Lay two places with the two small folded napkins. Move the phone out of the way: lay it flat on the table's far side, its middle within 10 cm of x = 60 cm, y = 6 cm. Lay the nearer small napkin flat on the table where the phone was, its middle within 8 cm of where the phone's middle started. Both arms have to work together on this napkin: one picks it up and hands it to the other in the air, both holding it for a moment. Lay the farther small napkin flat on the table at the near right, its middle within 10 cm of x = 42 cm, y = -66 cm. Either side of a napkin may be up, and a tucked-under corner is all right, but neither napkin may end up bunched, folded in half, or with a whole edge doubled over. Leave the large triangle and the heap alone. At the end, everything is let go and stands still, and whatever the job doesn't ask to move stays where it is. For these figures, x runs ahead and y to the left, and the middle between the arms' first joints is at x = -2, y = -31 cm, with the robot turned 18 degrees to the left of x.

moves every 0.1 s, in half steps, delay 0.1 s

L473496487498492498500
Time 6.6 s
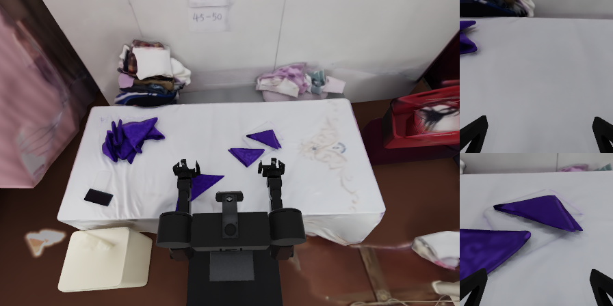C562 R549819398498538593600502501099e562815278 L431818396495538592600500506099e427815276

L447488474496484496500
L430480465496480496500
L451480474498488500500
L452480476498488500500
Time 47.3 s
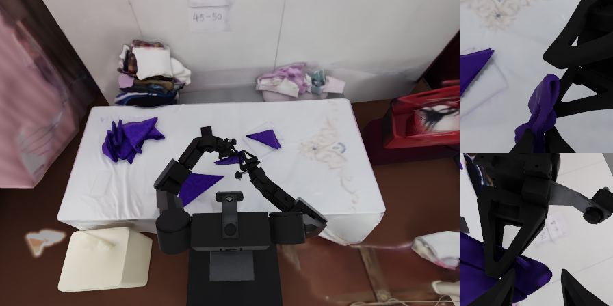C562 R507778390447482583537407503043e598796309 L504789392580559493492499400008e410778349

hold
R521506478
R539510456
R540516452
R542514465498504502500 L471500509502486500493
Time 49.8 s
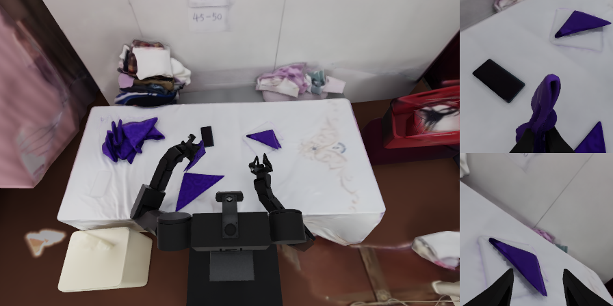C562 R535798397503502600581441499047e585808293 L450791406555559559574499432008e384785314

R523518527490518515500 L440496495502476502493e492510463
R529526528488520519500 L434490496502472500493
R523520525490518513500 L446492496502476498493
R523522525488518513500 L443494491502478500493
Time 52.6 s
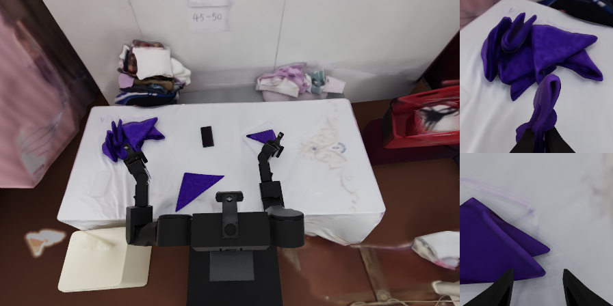C562 R565826425541574553579500439047e555806327 L362791394457559569585500553008e381790290

R514508502 L423500487500472500493
R508508497 L425500487500472500493
R508508497 L425500485500472498493
R508508497 L420498482500470500493
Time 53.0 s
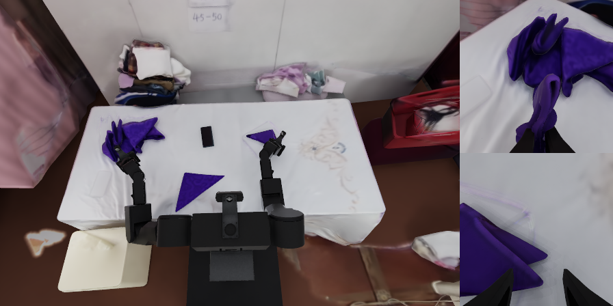C562 R567827426541576550577500437047e555805329 L350792392446559560574500567008e381790292

R506506497e516498500 L421496483500472500493
R506504497e516498500 L421500487500472500493
R506500501 L415502488500468500493
L423504491500470498493
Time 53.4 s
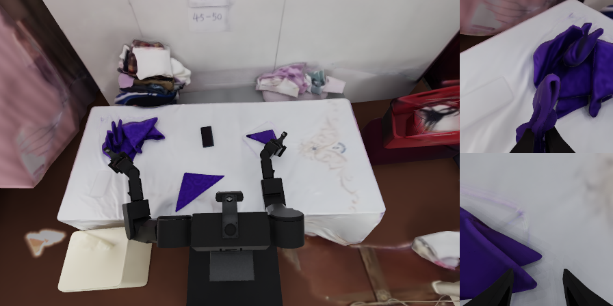C562 R568828425542577549576500435047e556804329 L336793389436559549560500580008e380788296

R496502500 L422504493500472500493
L420508495500472500493
R496500500 L418512496498472498493
L417516500498470498493
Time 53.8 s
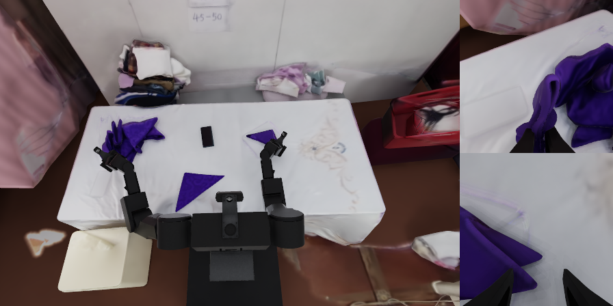C562 R568828426542577549576499436047e557804330 L322794389428558537545499589008e380786304

L417516502498470498493
L421522505498472496493
L454522501496482498493
L457532493496480496493
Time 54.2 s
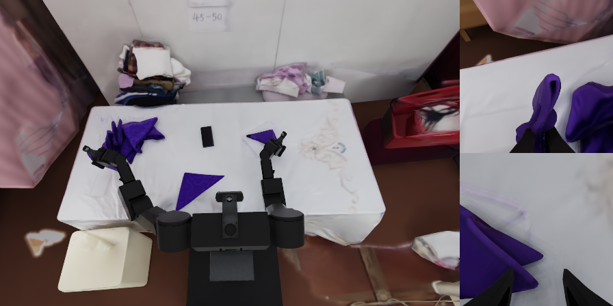C562 R568828426542577549577499436047e557804330 L307795391422558524528498596008e380780315

Re512498501 L443536489500476498493
Re512498501 L448536494501476492493
R504498502 L469548472505482489493
L482562450509486489493
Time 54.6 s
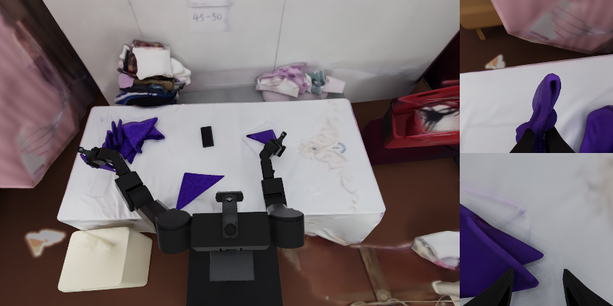C562 R568828425542577549577499436047e558804330 L297798390419556514515497599008e380775322

L488550450505490495493
L494536445512496497493
L497520441525498497493
L494508445516498502493
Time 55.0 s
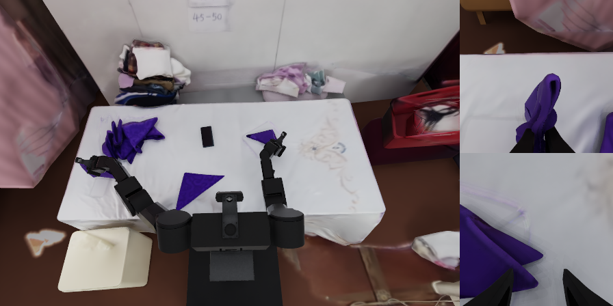C562 R568828425542577549577499436047e558804330 L295808380421560514509488599008e380779317

L500504452518498502493
L504498450528500501493
L502504448520500500493
L501512442520498498493
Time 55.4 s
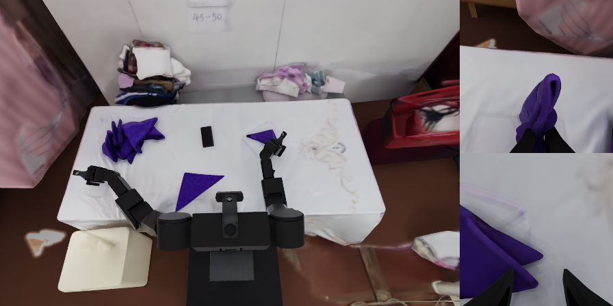C562 R568828426542577549577499436047e558804330 L295811369421558522508475597008e383788304

L504510448530500498493
L504512452518498500493
L504522452520498498493
L505520458534500498493
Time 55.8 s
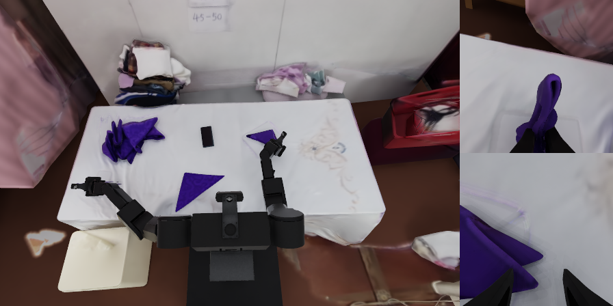C562 R568828426542577549577499436047e558804330 L295814360422555531508460591008e387795293

L504532434537496496493
L502542430537496494493
L501536444535498496493
Re510498501 L498532451529496497493
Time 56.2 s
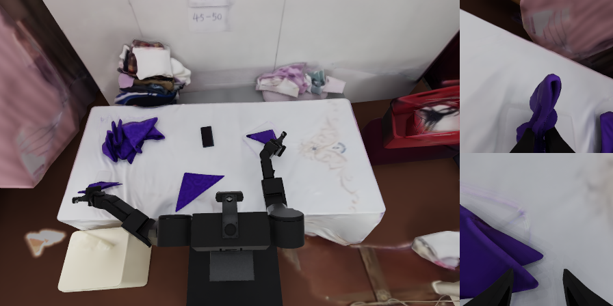C562 R568828426542577549577499436047e558804330 L296819352424546546508437577008e394801286

Re510498501 L495532457521496496493e526516487
R504498500 L499528472511496495493
L501532476509496493493
L502526482513500495493
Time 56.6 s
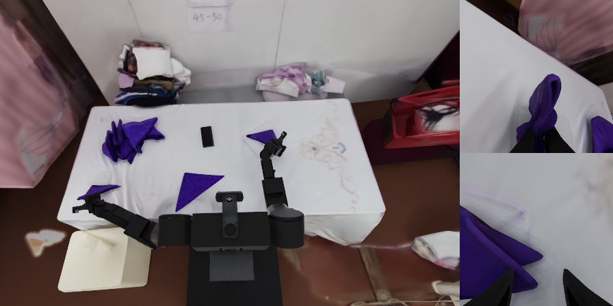C562 R568828426542577549577499436047e559804330 L295822346423539551508426567008e399804283

L499530476511498495493
L499534474507496495493
L503532478507498495493
L502528480509498495493
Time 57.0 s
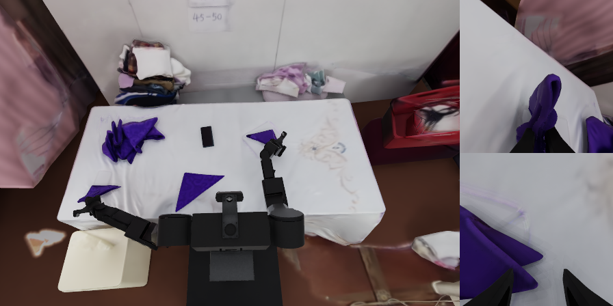C562 R568828426542577549577499436047e559804330 L295824344424535554507421561008e400805282

L501528478507498495493
L502526482505498495493
L502520484
L501516488
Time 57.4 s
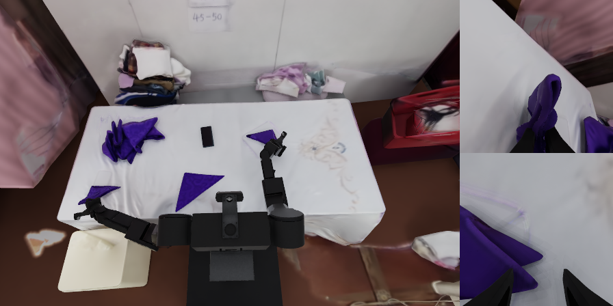C562 R568828426542577549577499436047e559804330 L295826342424533556506418557008e400805281

L501512490
L501512490
L501512492
L501512490
L503510494
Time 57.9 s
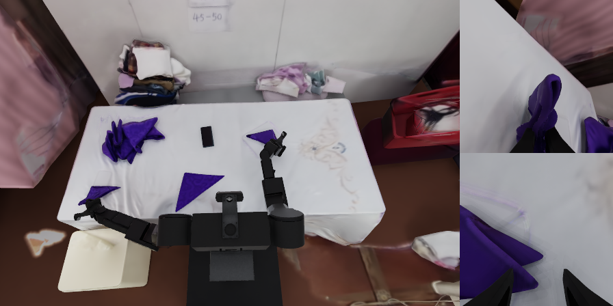C562 R568828426542577549577499436047e559804330 L295827342424534556506418557008e401805281

L502506496
L502504500
hold
hold
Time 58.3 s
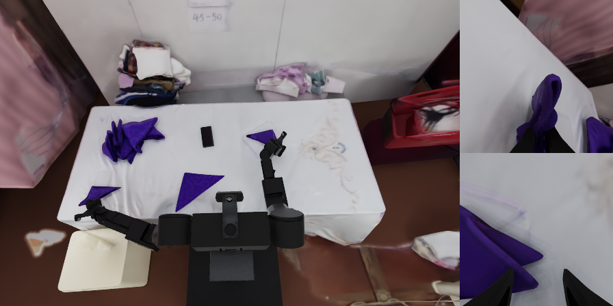C562 R568828426542577549577499436047e559804330 L295828341424534555505418557008e401805281

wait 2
R493512511502498500500 L500500500500500500514
R485526520 L500500500500500500511
R489526511 L500500500500500500521
R485514504 L500500500500500500513
R494504501 L500500500500500500507
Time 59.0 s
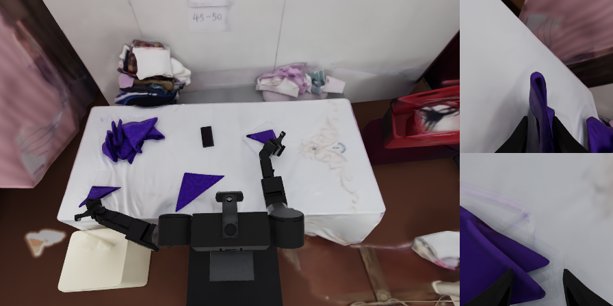C562 R567830428543575550577499436047e558803331 L295828341424534555505418557026e401805281

R496502502
R496502502
R496502502
R496502502 L518494486
